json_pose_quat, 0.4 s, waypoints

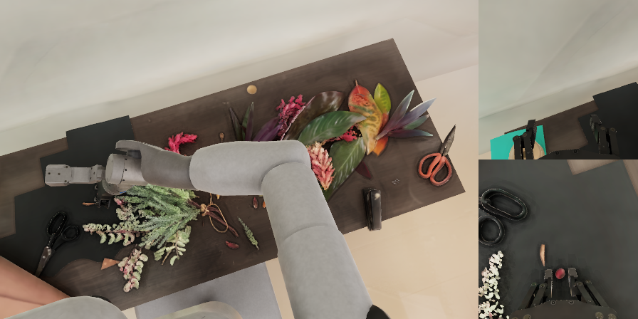R 397 141 21, 13 50 -86, 97 -26 0, 22. L 475 338 249, 81 -19 -56, -25 -97 -3, 72. Camera 115 -140 1018, 26 -8 -96, -28 -96 0
{"right": {"position": [0.397, 0.141, 0.021], "rotation": [0.164, -0.763, -0.587, -0.213], "gripper": 0.022}, "left": {"position": [0.475, 0.338, 0.249], "rotation": [0.045, 0.875, -0.116, 0.468], "gripper": 0.072}}

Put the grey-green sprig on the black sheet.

{"right": {"position": [0.363, 0.087, 0.141], "rotation": [0.204, -0.620, -0.738, -0.172]}}
